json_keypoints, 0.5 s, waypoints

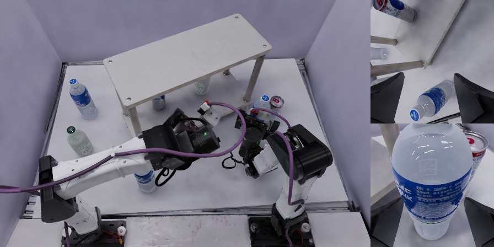R 385 -278 83, 91 -40 -7, -40 -92 2, 88. L 212 27 262, 79 -8 -61, -45 -75 -48, 71. Camera -169 14 942, 53 -1 -85, -2 -100 0
{"right": {"points": [275.3, -230.5, 91.5, 406.5, -228.8, 82.1, 363.7, -327.6, 83.9]}, "left": {"points": [117.5, 36.4, 336.1, 191.2, -7.1, 240.4, 232.2, 61.7, 284.3]}}

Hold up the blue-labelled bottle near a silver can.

{"right": {"points": [276.4, -230.5, 92.3, 406.9, -230.6, 83.2, 365.5, -325.9, 84.6]}, "left": {"points": [117.6, 36.5, 335.9, 191.6, -6.5, 240.5, 232.1, 61.4, 283.9]}}
